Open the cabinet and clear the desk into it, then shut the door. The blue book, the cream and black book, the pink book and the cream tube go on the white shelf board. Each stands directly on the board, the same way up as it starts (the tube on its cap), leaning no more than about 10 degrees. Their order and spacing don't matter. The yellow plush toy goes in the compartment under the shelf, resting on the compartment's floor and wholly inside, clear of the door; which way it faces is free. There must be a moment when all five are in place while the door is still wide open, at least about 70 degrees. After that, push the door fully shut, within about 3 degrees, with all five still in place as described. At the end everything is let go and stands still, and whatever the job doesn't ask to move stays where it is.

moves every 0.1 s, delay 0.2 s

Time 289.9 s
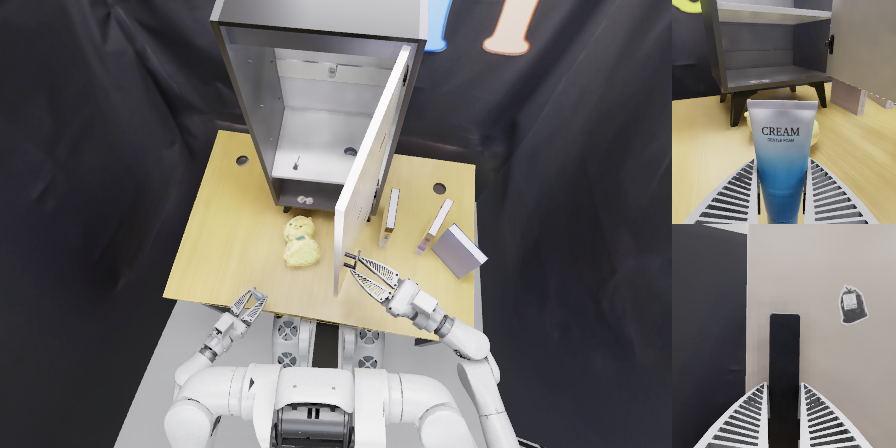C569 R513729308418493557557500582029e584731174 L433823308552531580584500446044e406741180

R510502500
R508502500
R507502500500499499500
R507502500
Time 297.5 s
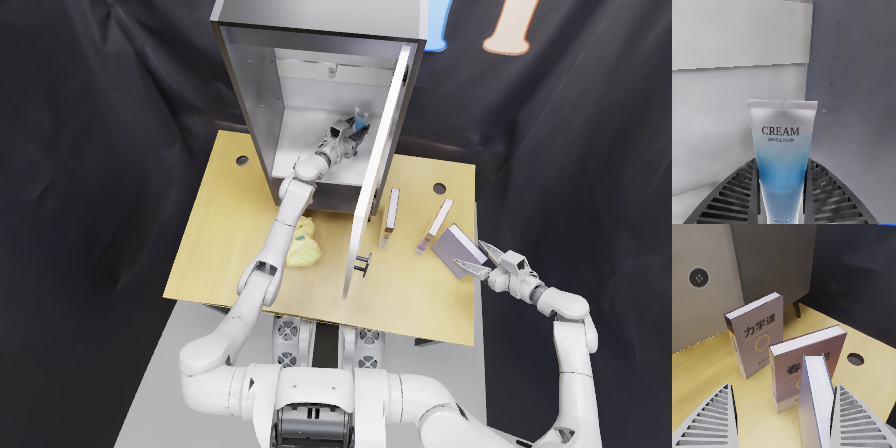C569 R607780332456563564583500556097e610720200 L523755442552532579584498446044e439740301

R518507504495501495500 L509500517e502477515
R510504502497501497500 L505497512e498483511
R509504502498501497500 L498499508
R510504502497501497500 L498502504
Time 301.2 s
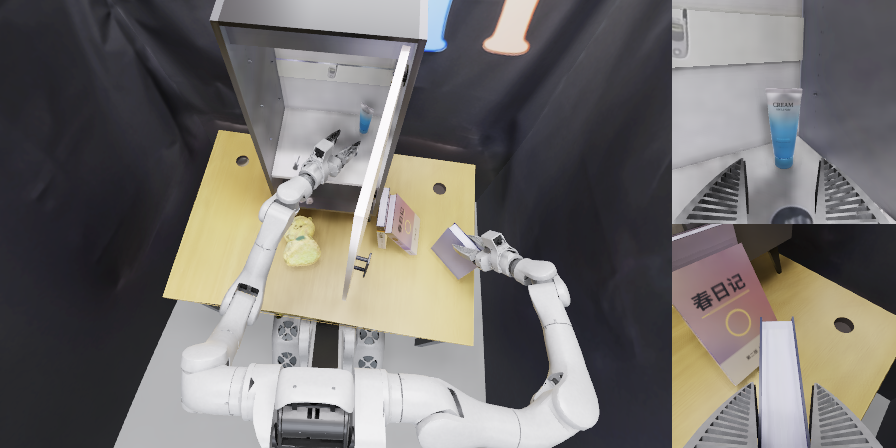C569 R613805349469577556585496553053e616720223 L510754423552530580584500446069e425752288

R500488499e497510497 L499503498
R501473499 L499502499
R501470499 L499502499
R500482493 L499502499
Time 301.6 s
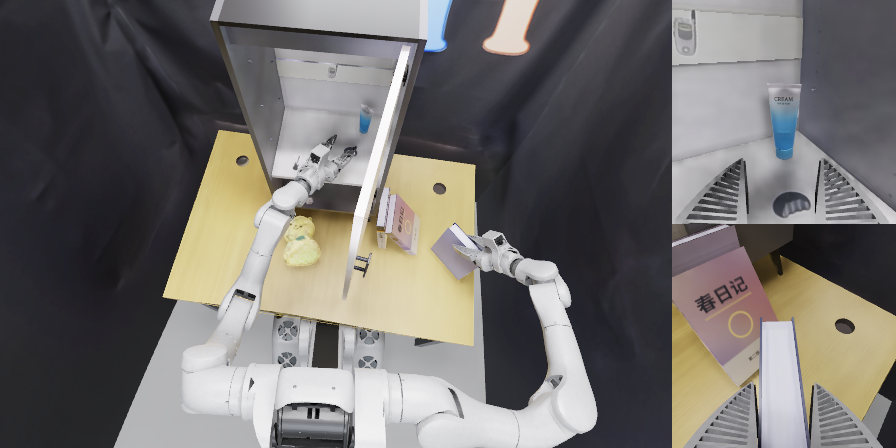C569 R613801349468576556584496553053e615721222 L508755420552531580584500446069e423754285

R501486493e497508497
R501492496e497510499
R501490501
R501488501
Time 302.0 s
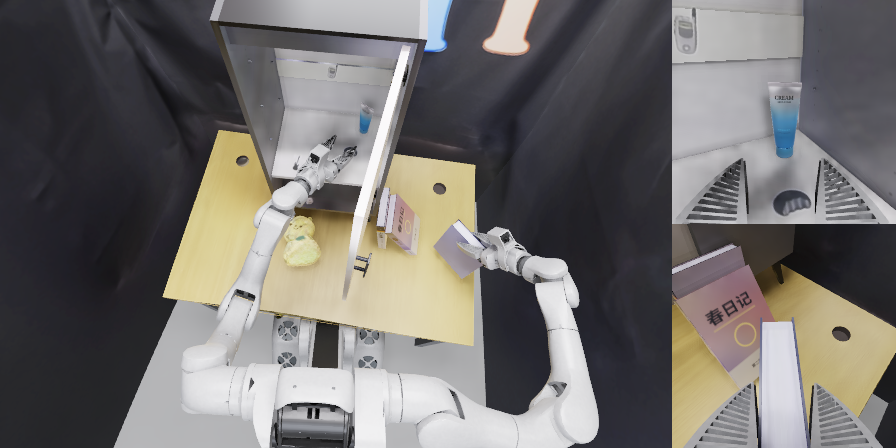C569 R612793347468577556584496554053e615722220 L508755420552531580584500446069e422754285

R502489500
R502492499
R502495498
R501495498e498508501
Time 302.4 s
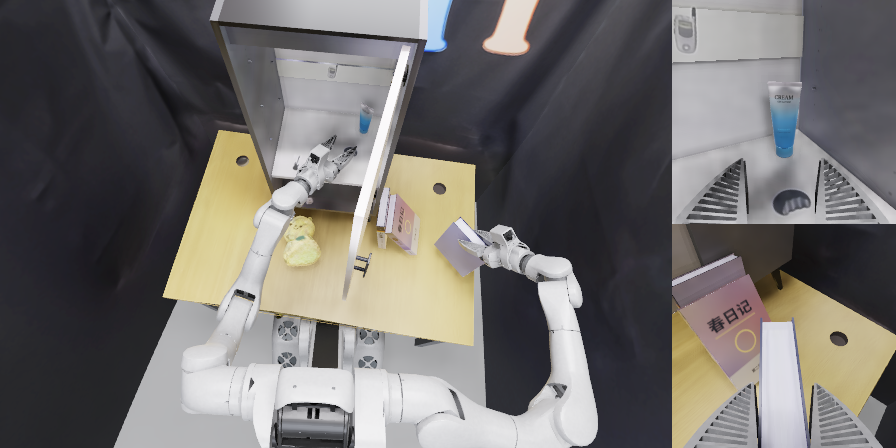C569 R612789348468576556584496553053e614723220 L508755420552531580584500446069e422754285

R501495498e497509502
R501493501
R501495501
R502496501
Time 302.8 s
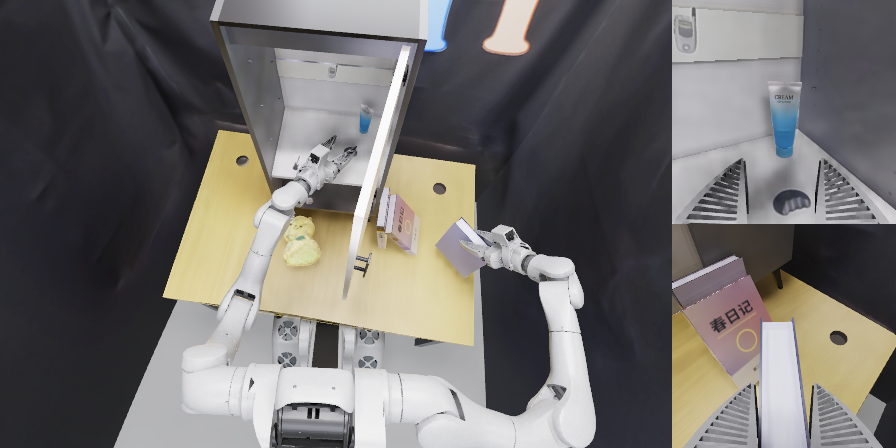C569 R613787347468576556584496553053e614724220 L508755420552531580584500446069e422754285

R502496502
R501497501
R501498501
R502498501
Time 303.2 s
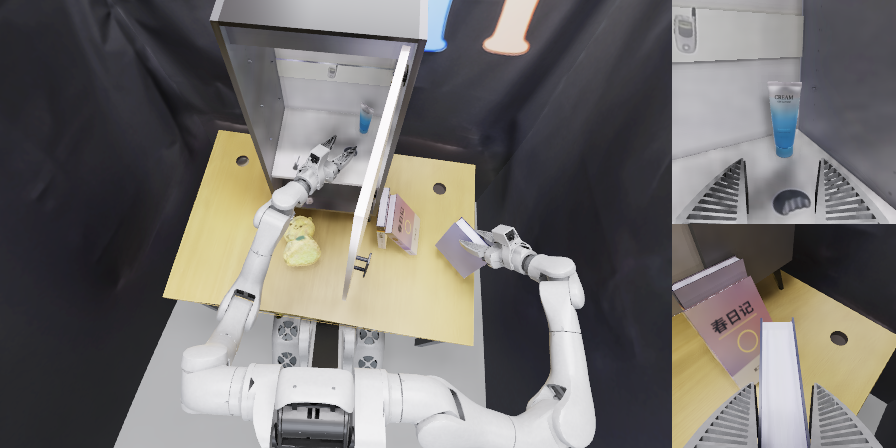C569 R612787347468577556584497553053e614724220 L508755420552531580584500446069e422754285

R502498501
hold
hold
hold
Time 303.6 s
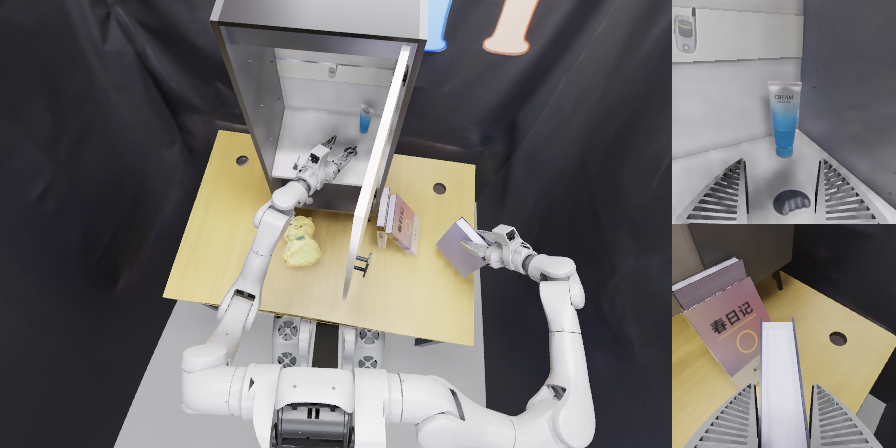C569 R613786347468576556585496553053e614724220 L508755420552531580584500446069e422754285

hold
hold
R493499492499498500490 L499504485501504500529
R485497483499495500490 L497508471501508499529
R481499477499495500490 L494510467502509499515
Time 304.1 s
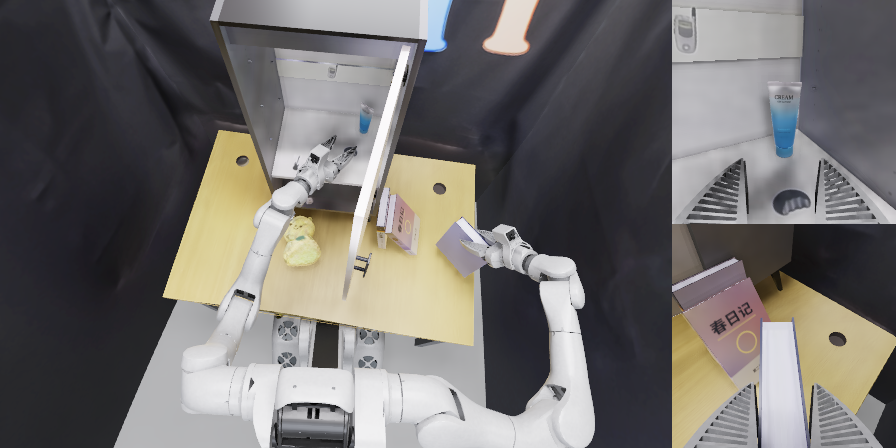C569 R612785347468576556584496554053e614724220 L508755418553531579583500445076e421755284

R482502476499495500490 L495510466503510500500
R481502476499495500490 L495510465503510500500
R482501476499495501490 L494510466502510499500
R481500476499495501490 L495511465502510499500
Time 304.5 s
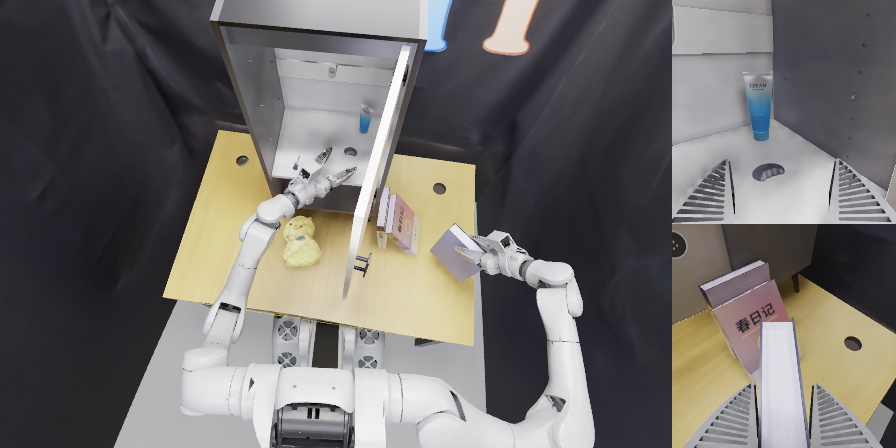C569 R605783340464576554580496560053e613725215 L507759405564528572575500434097e411757275

R482500477499495500490 L495511465502510500500
R481500478500495500490 L496511465502510499500
R481500477500495501490 L495510466503510499500
R480500477499494501490 L496511465503510499500
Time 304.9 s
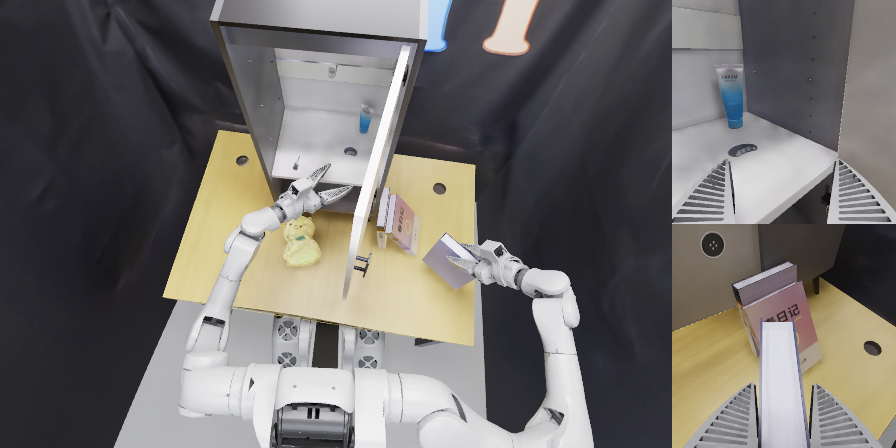C569 R597782331460576551576496565053e611726209 L504762391574526562564500423097e401757265

R480500479499494501490 L496510465502510499500
R480499479500495501490 L496511465502510500500
R480499479500495501490e498491482 L495512465502510500500
R480499479500495501490e499489482 L496512466501510499500
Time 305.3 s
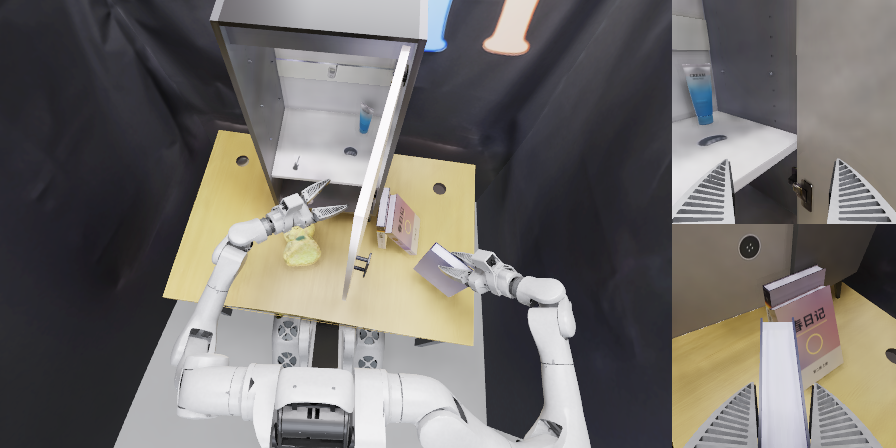C569 R589781324455576547570497571053e609726203 L503765376583522551552502415097e393756256

R478501478500495501490 L496512466501509499500
R477500478500495502490 L496511466501509499500
R478499479500495502490 L497511465501509499500
R479498480500495502490e498490486 L497511466501509500500
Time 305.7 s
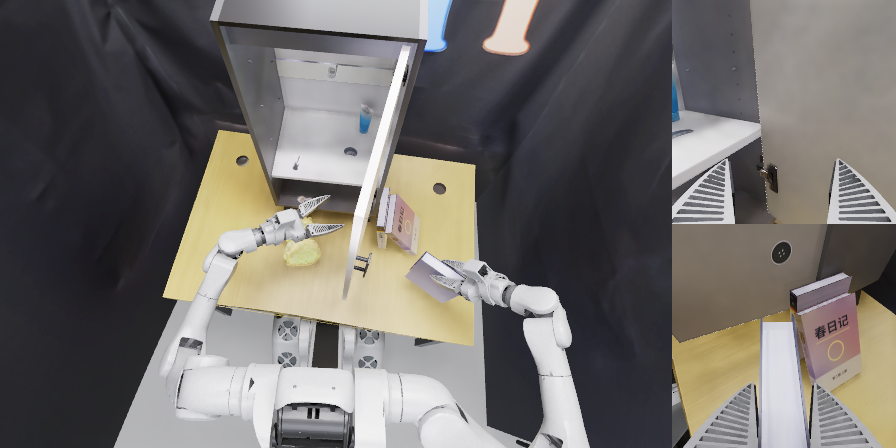C569 R581780316452575545565497576053e608723196 L501769362590520539539503408097e388753250

R479498480500494501490e499487486 L497511465501509500500
R478500479499494501490 L497510466501508499500e497498486
R477499479500495502490 L498511466501508499500e496498487
R477498480500495503490 L499511465500508500500
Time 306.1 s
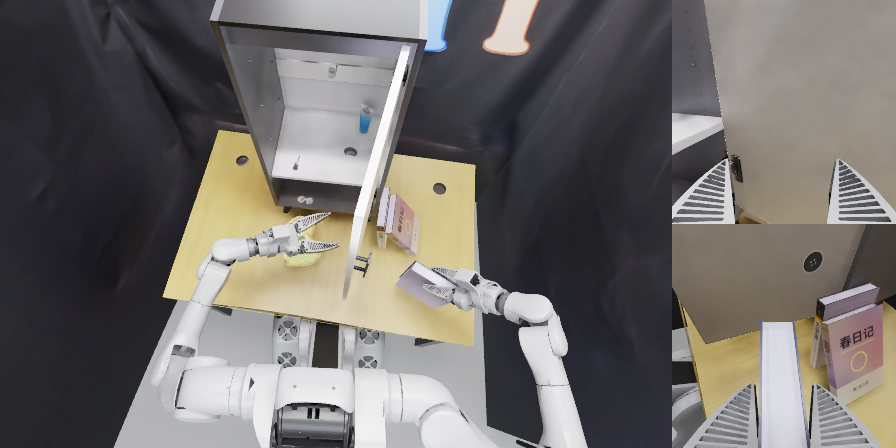C569 R572779310447574542559497580053e606721191 L499773347595519527526504404097e385751245

R478498480500495502490e497489487 L498510466500508500500
R478499480500495502490e498486487 L499510466500508500500
R477499479500494502490 L499510465500507500500
R477498480500495502490 L500510465500507500500e487486494
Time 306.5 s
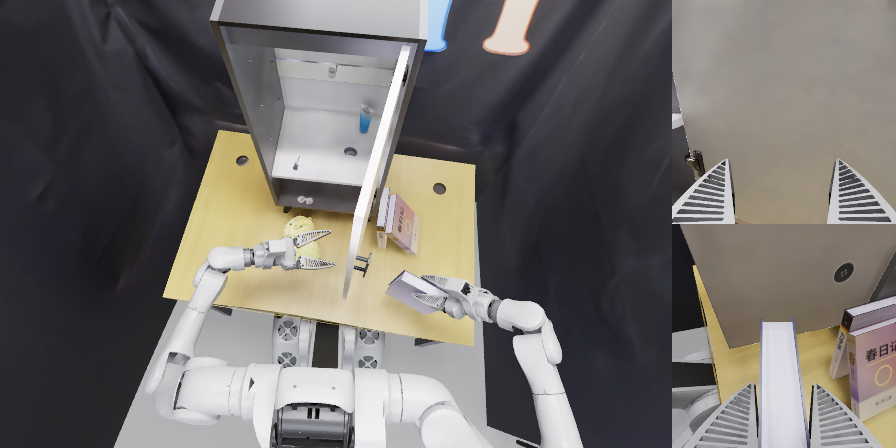C569 R564777303443573538554498584053e604719187 L498777333597518515515504401097e383750241

R477498480500495502490 L501509464500507500500e486484497
R478498480500495502490e497488489 L499511465499507501500
R478499480500495502490e498485490 L501510465499507500500
R477498480500495502490 L503509463499507500500
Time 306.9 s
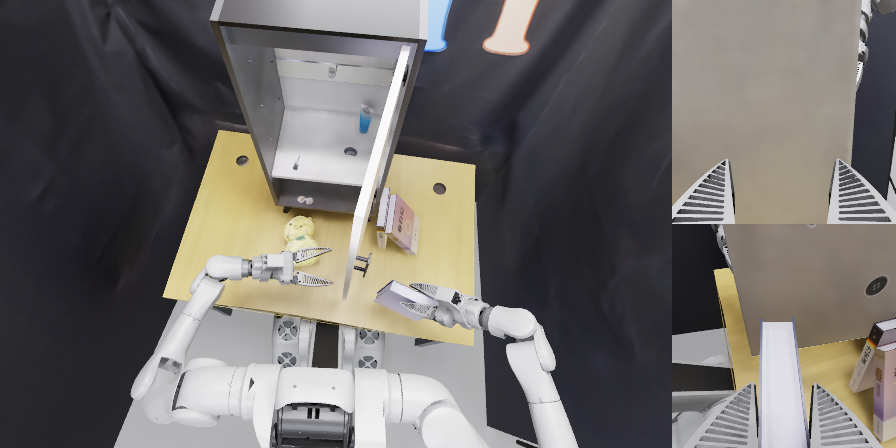C569 R555776296439571535547498588053e602716182 L498780319598519505505503400097e379746238

R476497480500494503490 L503509463499507500500e488485500
R477498481500494503490 L503509463499507500500e487482504
R477499480500495502490 L500510466500507501500
R476498479500495502490e496489490 L502510465499507500500
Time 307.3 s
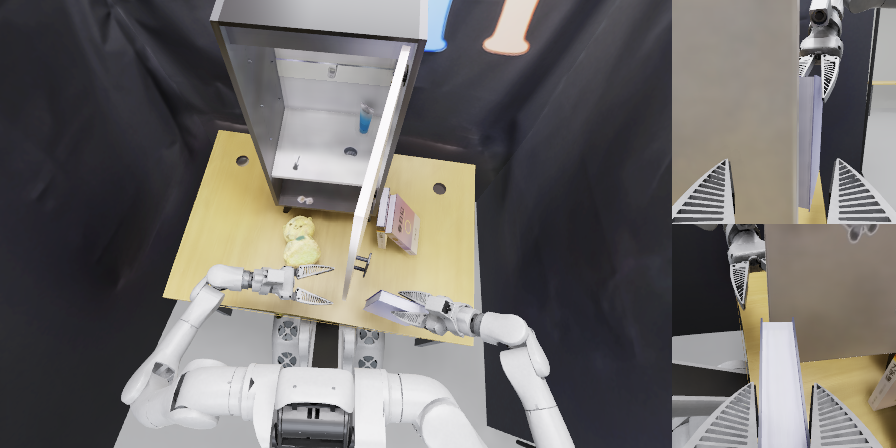C569 R546775289435569531540498591053e601713179 L498784304598518495495501400097e376742236

R476498479500495503490e496490491 L503509464499507500500
R476498479500495503490 L510511467500506501500e494491505
R476498479500495502490 L518512469500505501500e496493509
R477498480500495502490 L518510475501505501500
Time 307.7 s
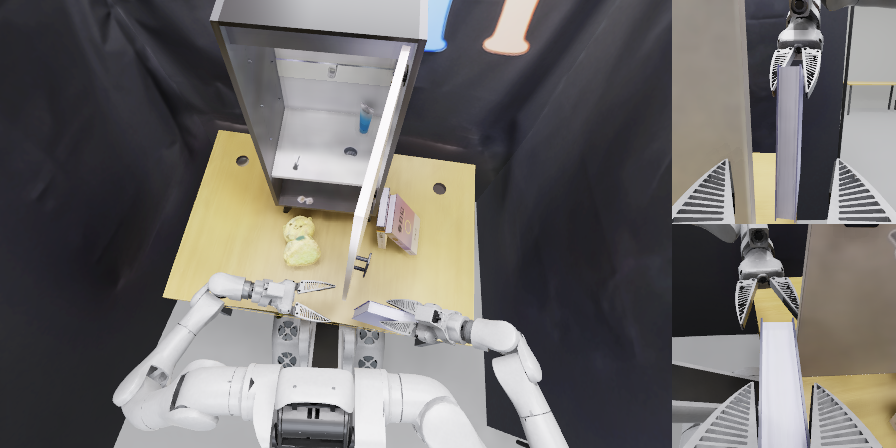C569 R537774283431567526534497594053e599710175 L499787290597518485485499401097e374739236

R486499488499497502490 L525508484501503501500
R494499495 L532507492
R497500497 L532506496
R497500497 L520503499e506508508
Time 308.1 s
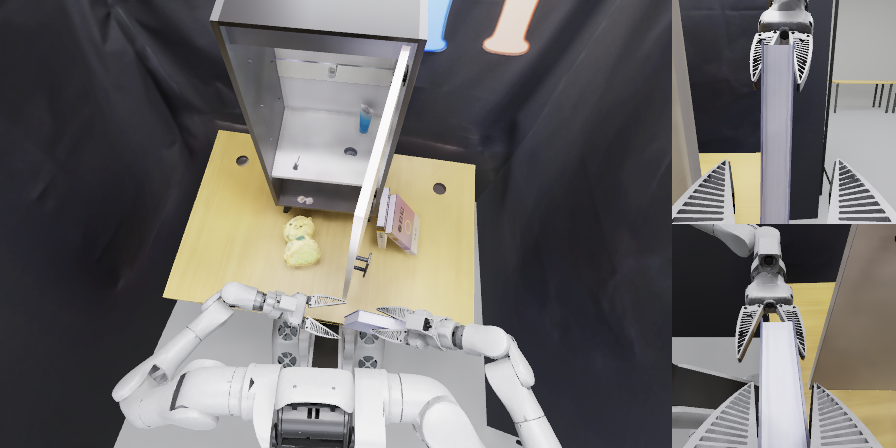C569 R530774278429566523529497596053e597709173 L508791279596519480480498402097e375740238

R497500497 L517503500e505506509
R497500497 L517504500
R498500498 L517504500
R498500499 L514503500
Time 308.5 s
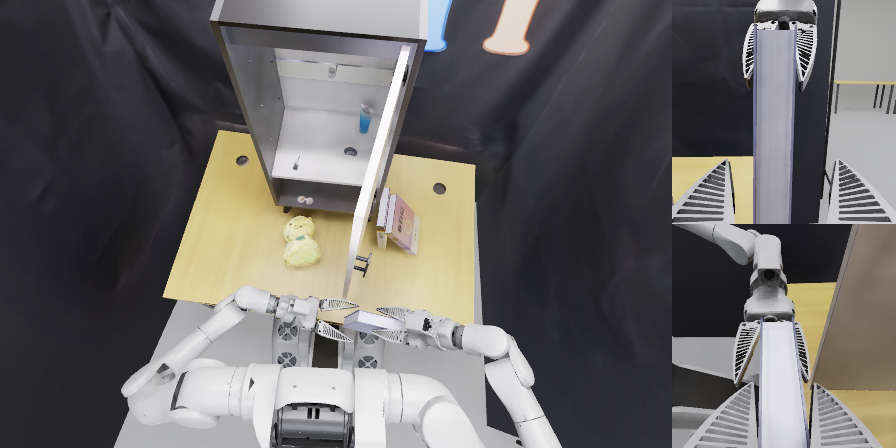C569 R530774277429566523528498596053e597709173 L517793277596519480480497402097e378744240

L512503500
L510503500
L508502501
L507502501
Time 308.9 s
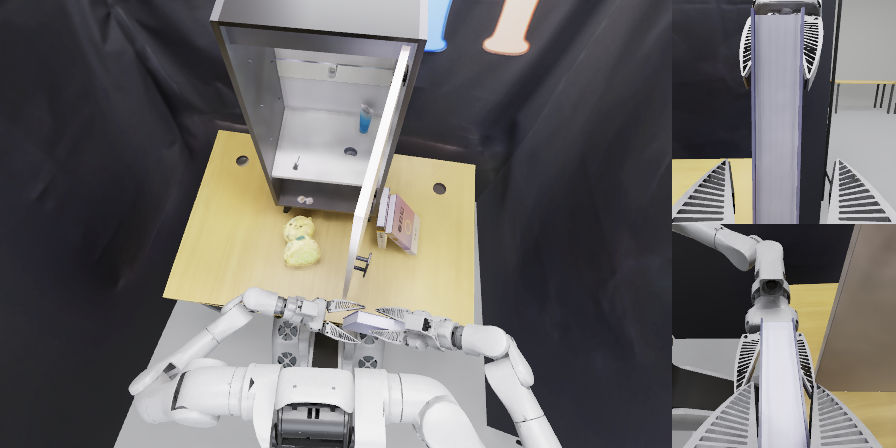C569 R530774277428566522528498596053e597709174 L522794277596519480480498402097e380747240

L506503500
L506503500
L504502501
L503502501501500500460
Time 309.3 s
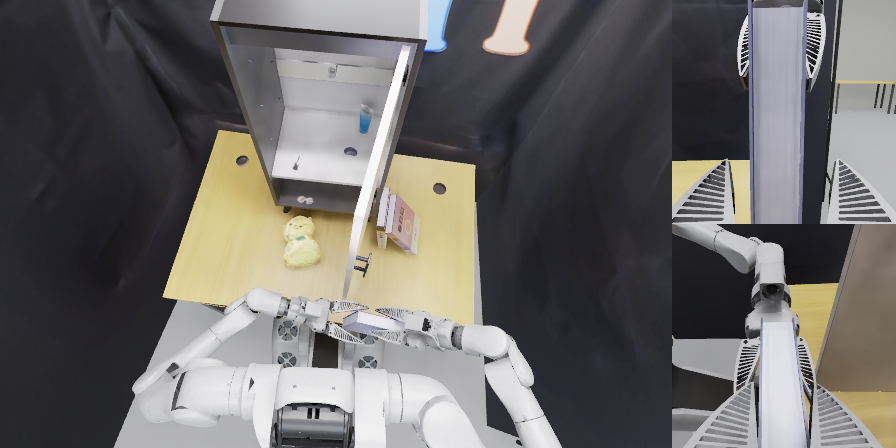C569 R530774277428566522528498596053e597709174 L524794276596519480480498402097e381748240

L504503500501500500460
L503503501501500500460
L501502500501501500460
L501501500501501500460
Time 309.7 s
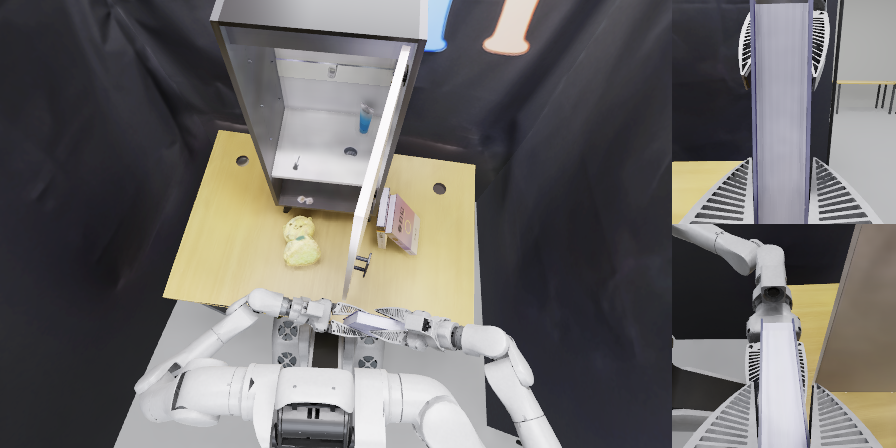C569 R529774277428566522528499596053e597709174 L526794276596518480481498402053e382749240

L501501500501500500460
L500501499501500500460
hold
hold
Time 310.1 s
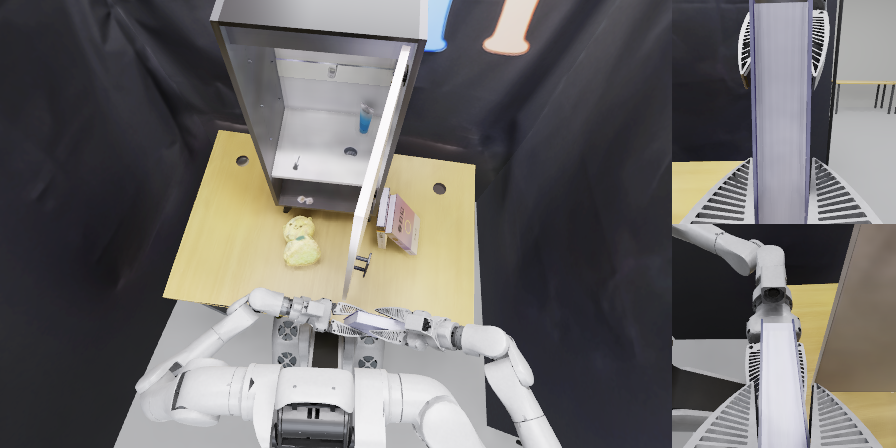C569 R530774277428566522529499596053e597709174 L526794277596518480480498402052e382749241

hold
R501499500500500500540
R501499500500500500540
R501499500500500500540 L494500501
R502500500501500500515 L488498502
R504498499501500500506 L476498505
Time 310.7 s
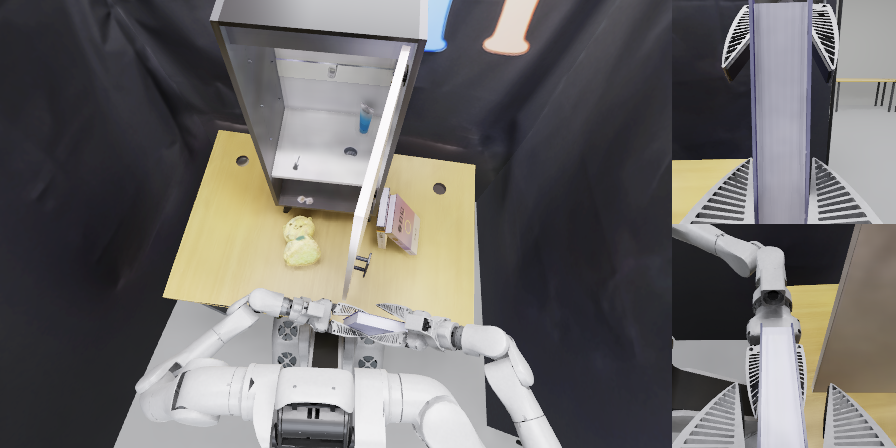C569 R529773277428566522529499596088e597709173 L525795276596519480480499402052e382749241

R507497498 L468497506
R508496499 L466498505
R509494499 L467494504500498499490
R511492498 L466490505500496498490
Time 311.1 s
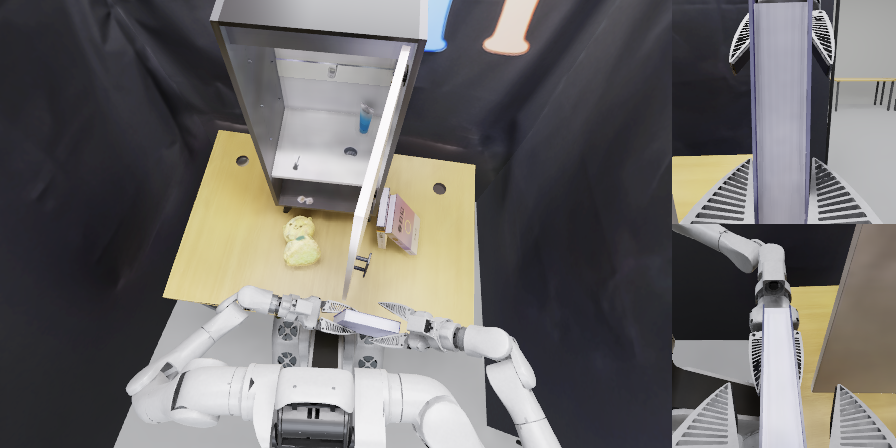C569 R530772276428565523528498596097e596709172 L515795279596519480480499402052e378744240

R512492497 L468489503499496498490
R511493497 L469486502499494497490
R511492498 L470480503499491495490
R512492498 L471479502499490495490
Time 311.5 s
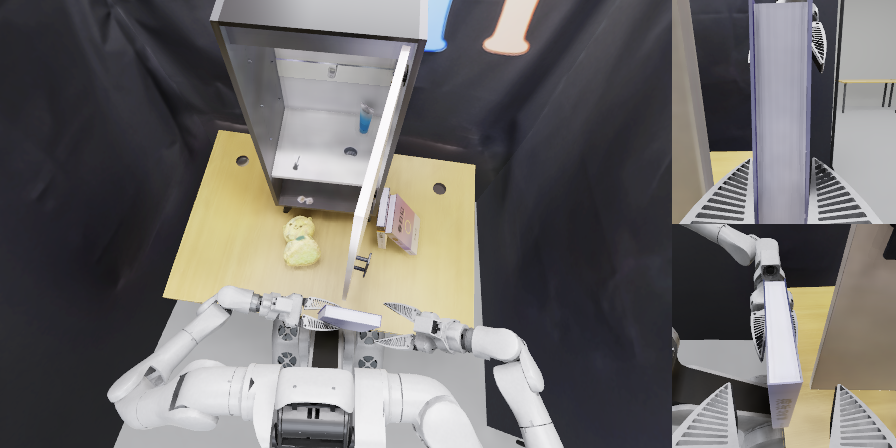C569 R534769275428565523528498596097e595708171 L502792282597518485485500401052e372736237

R508496498e501492499 L483488498499495497490e492481493
R508496499e500491498 L485486498499494496490e493482492
R510495500500501499500 L477478505500491495490
R512495500 L473475504499489494490
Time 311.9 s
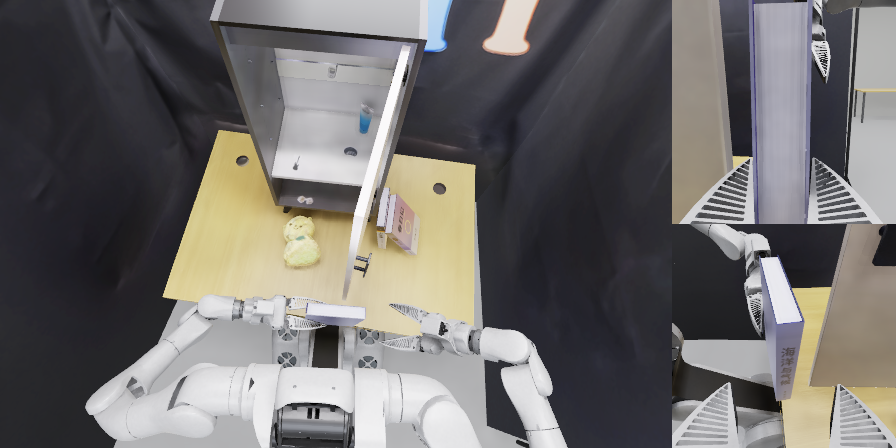C569 R537766274428565523528498596097e595706170 L492785284599513496496501400052e368727231

R509496500500502499500 L483486498498493496490
R507503506502504499489 L483485500499492496490
R506508512504506499489 L477477507500489495490
R506510514504507498495 L474473508499487494490
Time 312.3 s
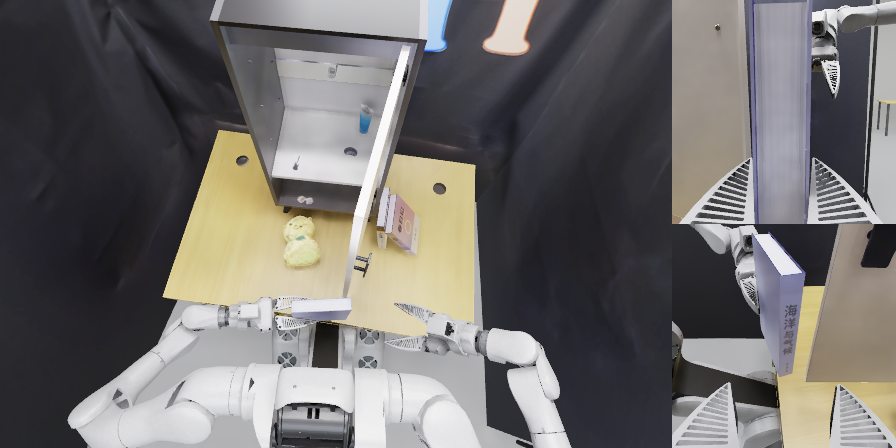C569 R541764275429566525530497595094e594705169 L483778286599507508508501400052e365719225

R504505509503505498500 L486485501499493496490
R503508511503505499500 L489483506499491496490e504495476
R505513516505507498500 L484474516500486495490e506492468
R505511515505507498500 L485477515499487495490
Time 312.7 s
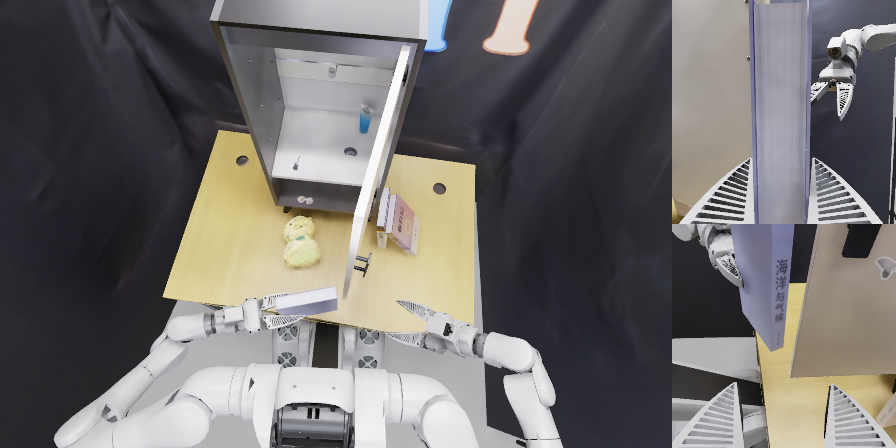C569 R542767279432566533538492592085e590706166 L475770289598502521521501402052e365714217

R503511516505507498500 L490478517499486496490
R504514519505509498500 L493473525500484497490
R504510514504507499500e483517494 L496482517500488498490
R505510514504507498500e482519494 L500485518499488498490
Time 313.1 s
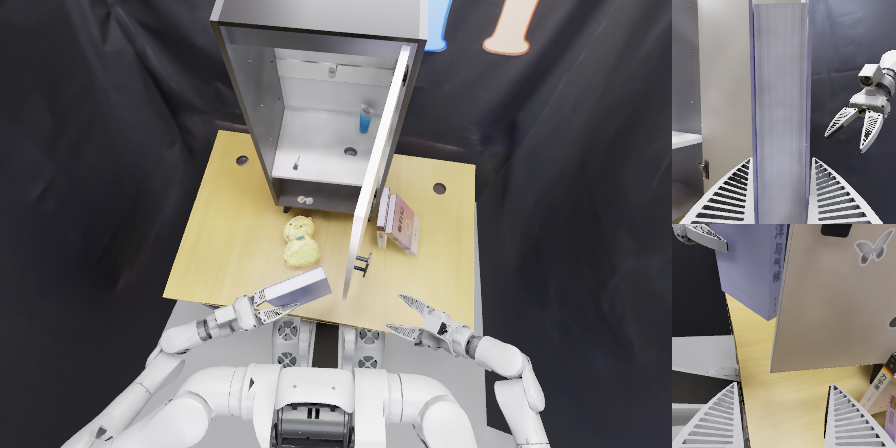C569 R544773285438565544547485587085e585708164 L470761297592497540540500408052e367711207

R505512519505508498500 L503482527499485499490
R504509516504507498500 L503482523500488499490
R505510515504507498500 L506484523500489499490
R505513516505508498500 L509484528499487500490
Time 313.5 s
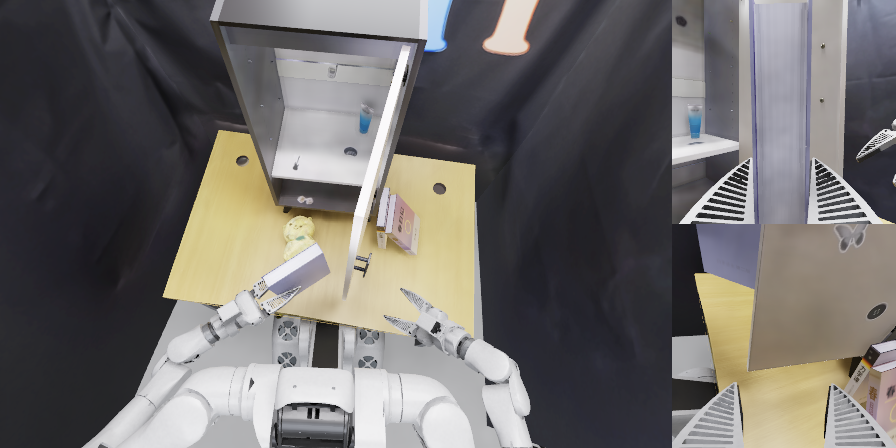C569 R545777291445564554555479581085e579713161 L471754306582496556556498417052e369709199

R505511515505507498500 L510483526500488500490e511512487
R504510515504506498500 L512483527500488500490e511518491
R504511516504507499500 L513484531500487501490
R505512516505507499500e487511499 L515482530501488501490
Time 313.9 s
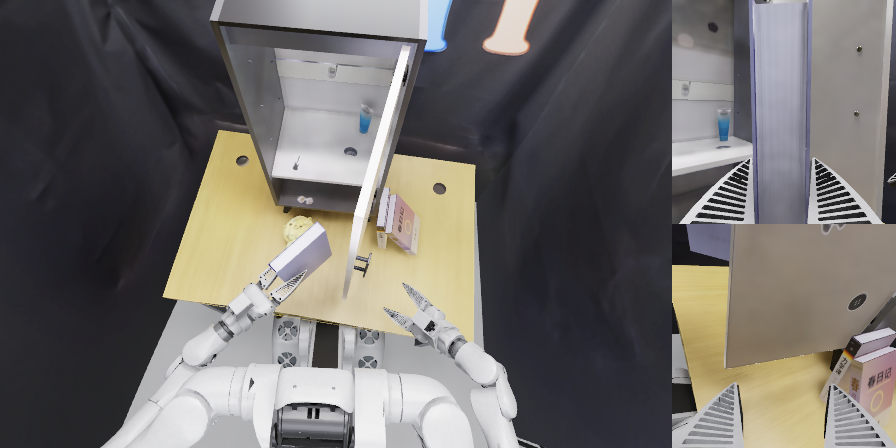C569 R547782297452562563562473574085e575715160 L474750316571498570570497429052e372713195

R507513516505508498500 L515482530501488501490
R506512517505508498500 L515481532501487501490
R505511516504507498500 L515479532501488501490
R507513516504507498500 L514478533502488501490
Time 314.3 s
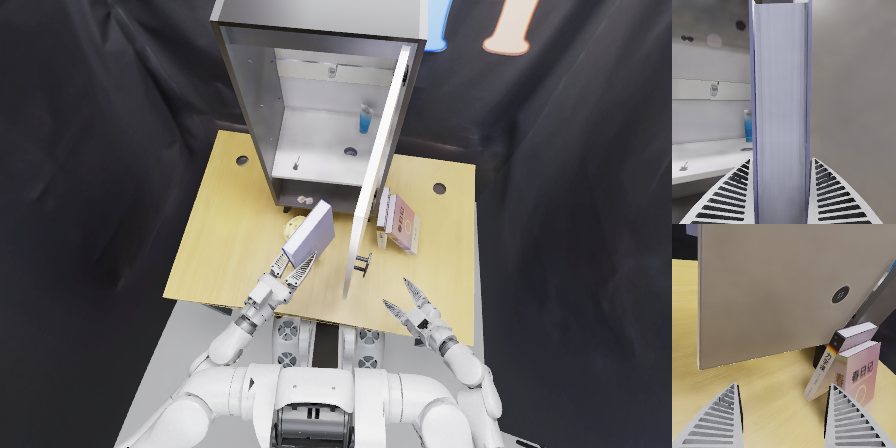C569 R548787303460558571568467565085e570719160 L481746328557501582582497443052e376725197

R507513517504508498500 L514477534502488502490
R506513516504508498500 L512476535502488502490
R506513516504508499500 L510475536503488501490
R507514516504508499500 L510475537503488501490
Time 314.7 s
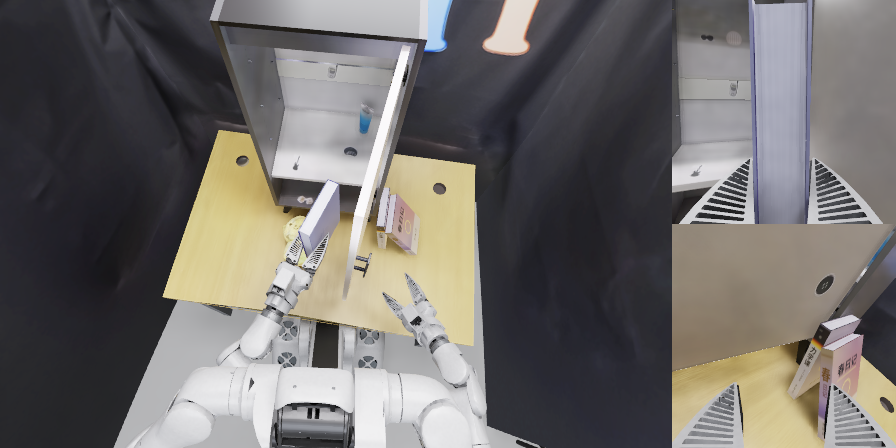C569 R549792309469555578574462556085e567723160 L488743339542504591591497458052e386745207

R507513516504507498500 L509478536502488501490e559544545
R507513516505507498500 L507482538502491501490e553532541
R507513517505508498500 L506486539502493500490
R506512517504507499500 L506489537501493500490
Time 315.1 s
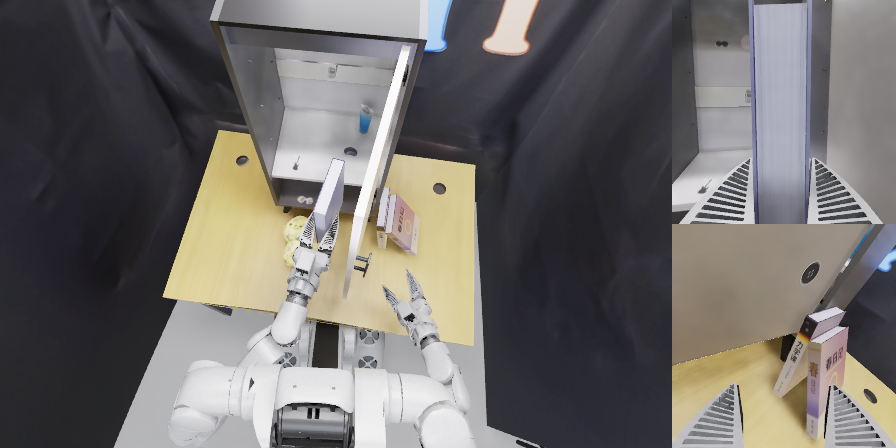C569 R551798315479550584578458546085e563728162 L495737351528504596596499472052e406764223

R506512517504507499500 L506491537501496500490
R507513517505508498500 L504492538
R506513516505508498500 L504496536
R505512517504508499500 L507498535
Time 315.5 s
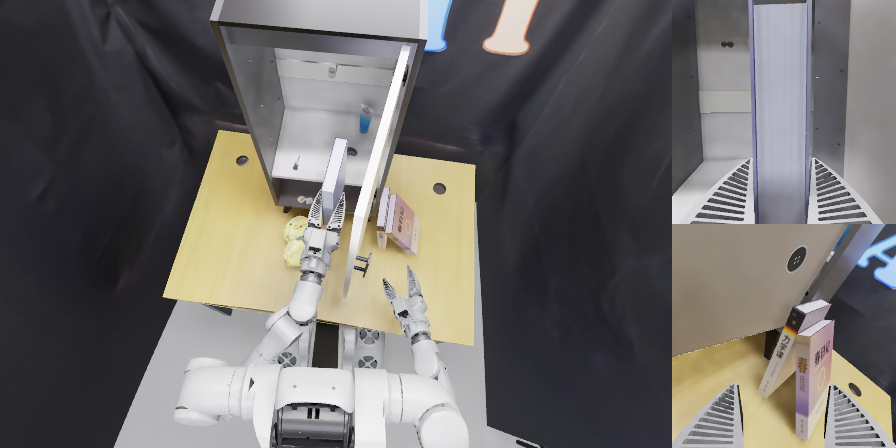C569 R553803321488545588582454535085e558735165 L498735366521503598598500479052e421770236

R505511518504508499500 L506498537
R506512517505507498500 L506497536
R506513516505507498500 L507495535
R504512517505507499500 L507494536
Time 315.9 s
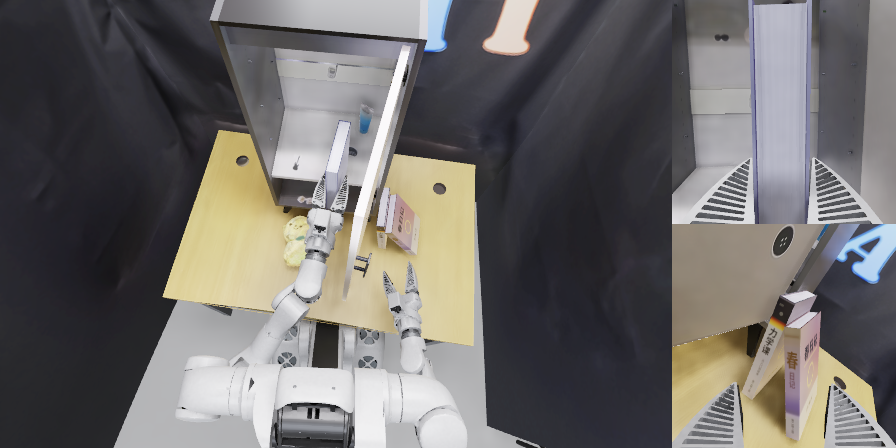C569 R555808327499540591584450523085e552741169 L500737380521504598598501479052e426770247

R504511517504507499500 L506494536
R504511517504507499500 L506494536e514494526
R504512518505508499500 L507494536e515493526
R503511518505507499500 L505494535
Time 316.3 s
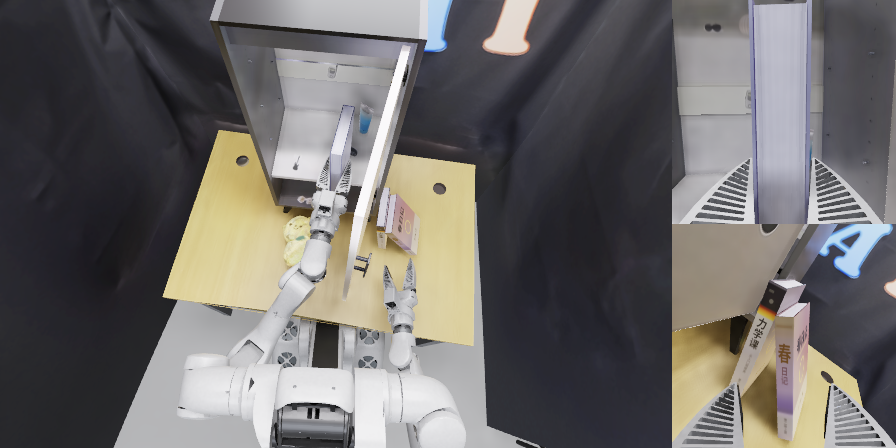C569 R558814332509535593584448511085e547748175 L503738394521504598598500479052e430768257

R503511518505507499500 L503494533
R503510517505507499500 L504495529
R501508514504505499500 L504496524
R500506512503504499500 L504495520
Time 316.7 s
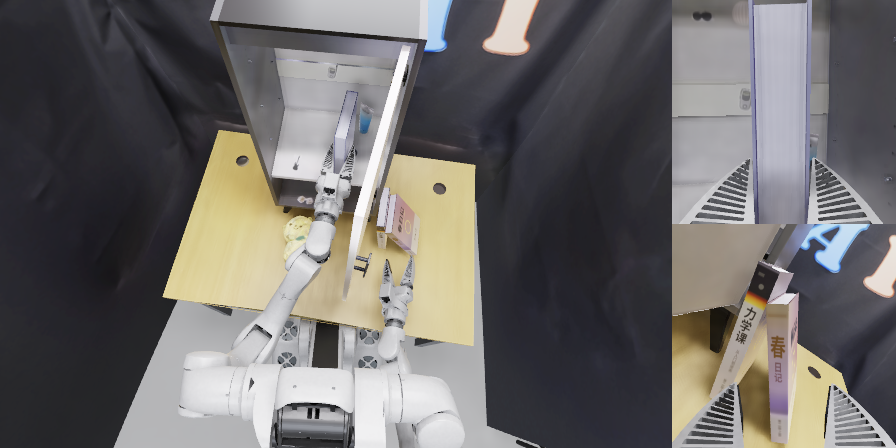C569 R560819338520529594584446499085e541754182 L506739407521504598598501479052e434766266

R499502508 L502494511
R499502508502502500500 L501496504
R500504509502503499500 L501499502
R499505509502503499500 L500501501
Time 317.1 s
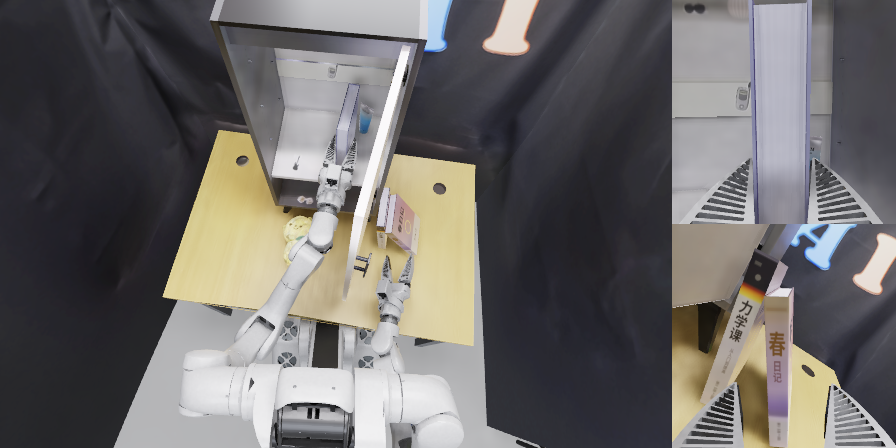C569 R561822341526526593583445492085e538757187 L507739413521504598598501479052e436764270

R500503508502503500500 L500501501
R499502507 L500501501
R498502507502501500500 L500501501
R499502507502502499500 L500501500
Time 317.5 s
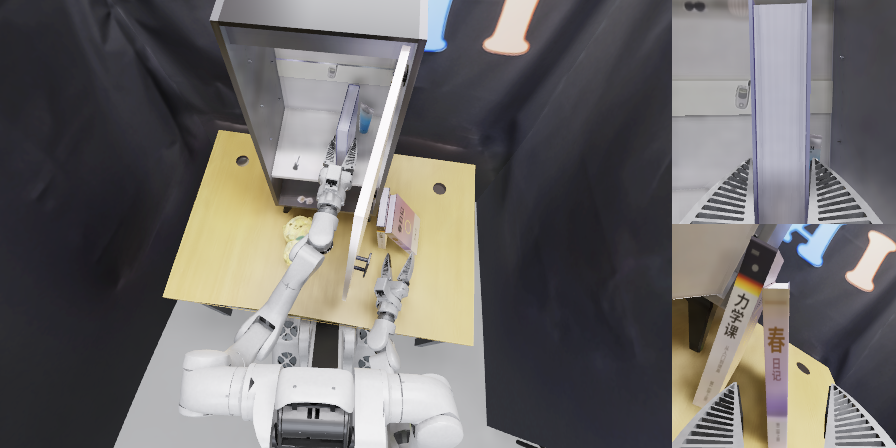C569 R562824343530524592582445488085e536759191 L507740413521503598598500479052e436764270

R499502506 L500500500
R498501506501501500500 L501500501
R498500504
R498499503 L500497500
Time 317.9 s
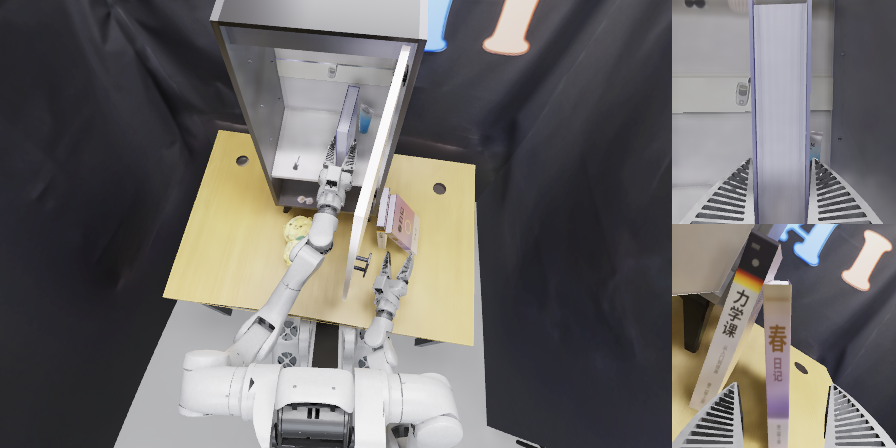C569 R562826345532522592582445485085e535760194 L507742414521503598598500479052e435764269

R498499502 L500496500
R498499502 L500496500
R498498502 L500496500
R498498501 L500497500
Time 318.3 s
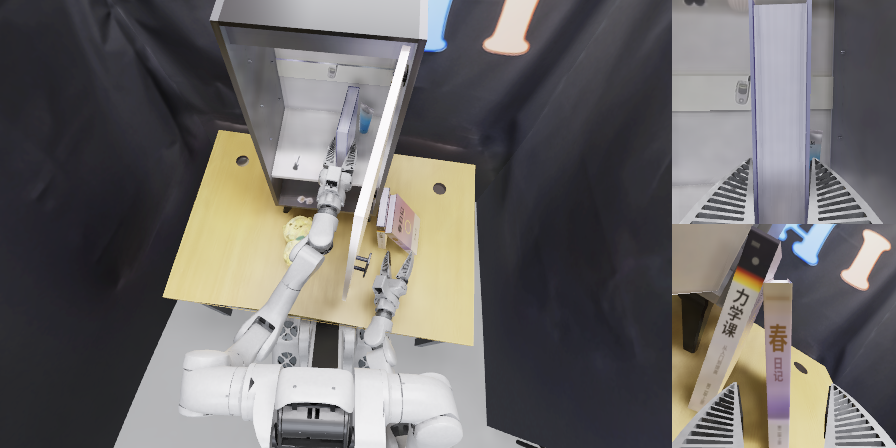C569 R562826346533522592582445484085e534761195 L507742414521503598598500479052e435764269

R499499501 L500498500
hold
hold
hold
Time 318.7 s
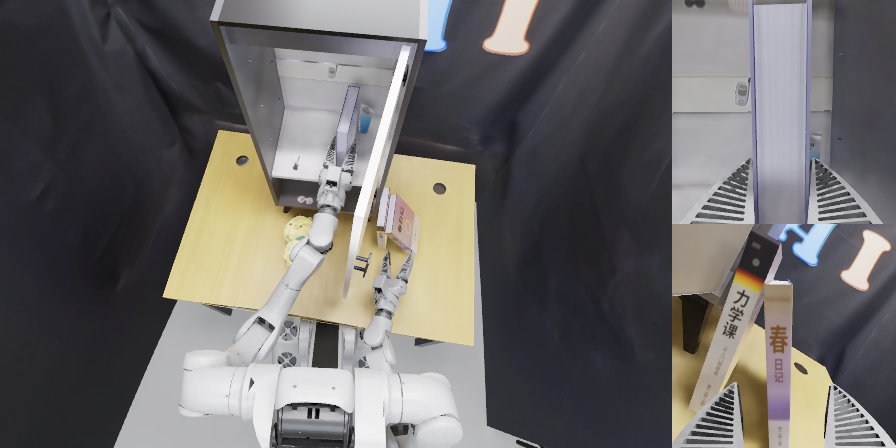C569 R562826346532522592582445484085e534761195 L508742414521503598598500479052e435764269

hold
R503503512 L500499500500499500524
R507505525500500499500 L500499500500499500524
R510506531 L500500500500500500521
R513507531 L500505500
R513507531 L498503488
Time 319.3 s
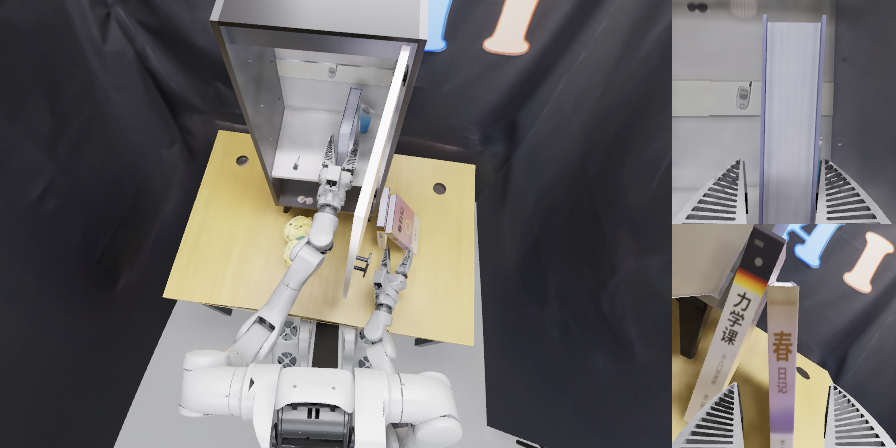C569 R562827352532521592582444485085e535763200 L507740414521502598598499479072e435764269

R514507531 L496501475
R514507531 L494503469
R514507532 L493504469
R510503520500501499460 L493504469
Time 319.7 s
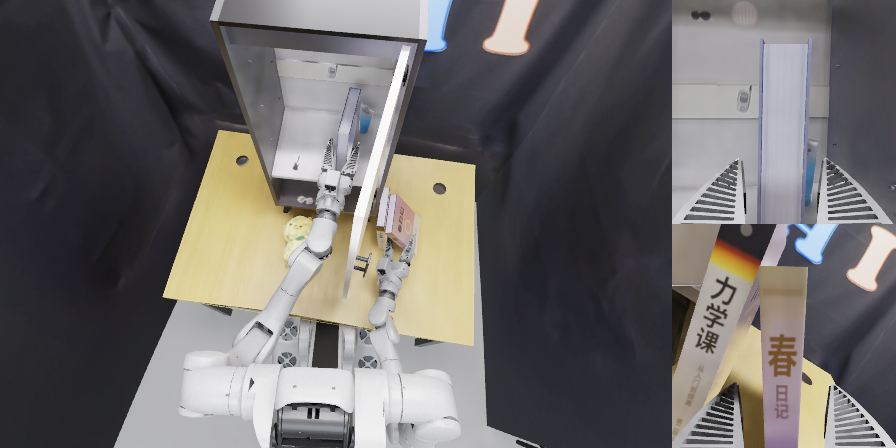C569 R567830364532521592581444485085e536767211 L507739408522501598598499478074e434766265

R506499508500501499460 L493504469
R504500501500501500460 L493504470
R503501500499500500460 L493503470
R503501499499500500460 L493503469
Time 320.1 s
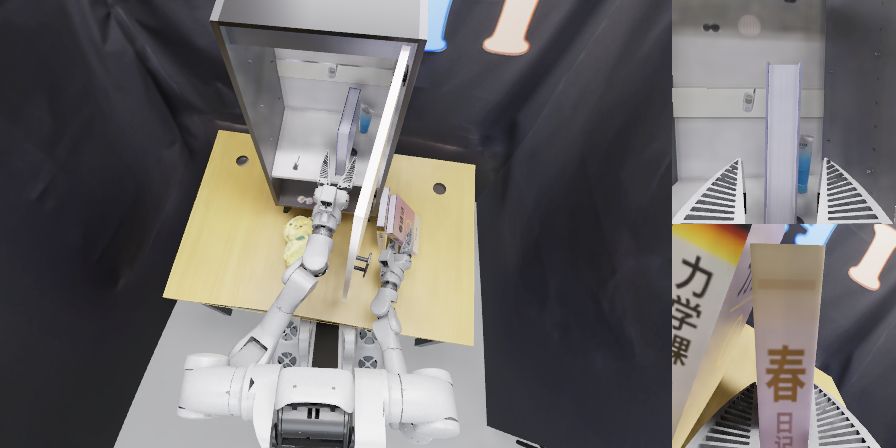C569 R569831370533521592581444484048e537769218 L504737395522501598598499478074e431768256

R503501499500500500460 L493503469
R503501499 L495505482
R503501499 L498506494
R509497498501501508490 L499505499e504501497
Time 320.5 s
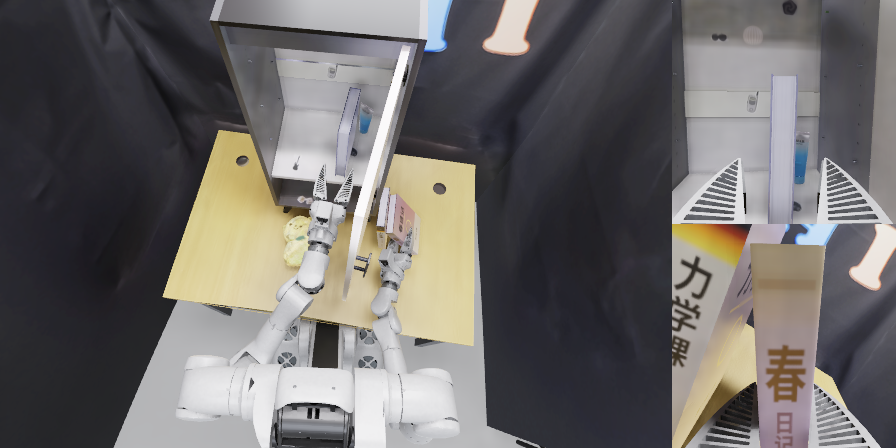C569 R569831371532521592581444485048e537769218 L502736384522501598598499478074e428770248

R515492497502501516490 L499504499
R516490495503500518490 L499505500
R515489495503499518490 L498504500
R514485496503499518490 L499503500
